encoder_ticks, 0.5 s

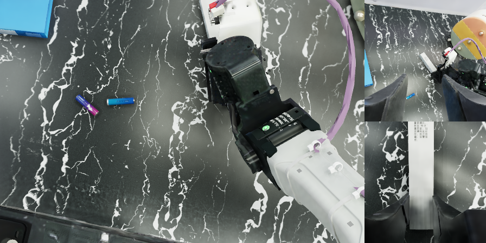R joints 42 106 54 6 12 13, 343 -34 19, 65 30 -70, 42 -91 0, 28. L joints -12 49 71 -38 9 -21, 255 212 369, 90 -35 -25, -23 -88 41, 46. Camera 143 -9 767, 13 3 -99, 22 -98 0
2527,3253,2658,2116,2186,2196,28,1910,2604,2861,1616,2150,1807,46

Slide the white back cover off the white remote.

2558,3244,2699,2075,2085,2088,0,1847,2749,2863,1514,1997,1609,46
